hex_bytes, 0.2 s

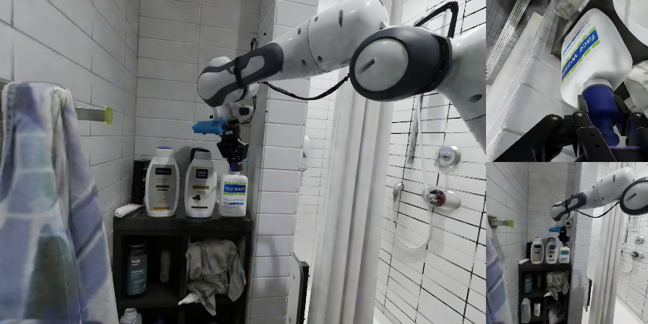R -15 94 806, 25 95 21, -69 2 72, 31. Camera 269, 1 9 100, 100 -8 0

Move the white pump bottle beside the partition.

8058008068048077F8FEF
